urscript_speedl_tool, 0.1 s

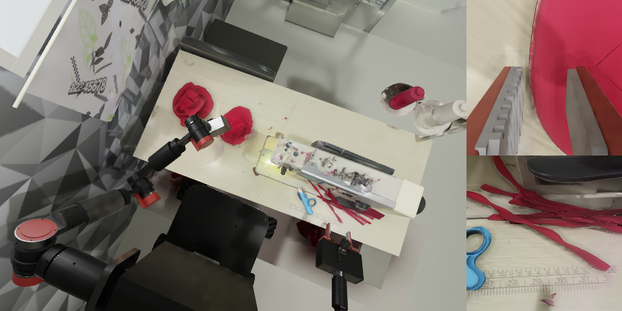R 386 905 -160, 30 63 72, 92 1 -39, 70. L -60 1015 230, 23 97 9, 90 -25 36, 17. Camera 1044, 0 99 13, 100 0 0

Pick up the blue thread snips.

speedl(in_tool([0.000, 0.000, 0.000, 0.00, 0.00, 0.00]), a=5) # right
rq_move(0) # right
speedl(in_tool([0.000, 0.000, 0.000, 0.00, 0.00, 0.00]), a=5) # left
rq_move(197) # left
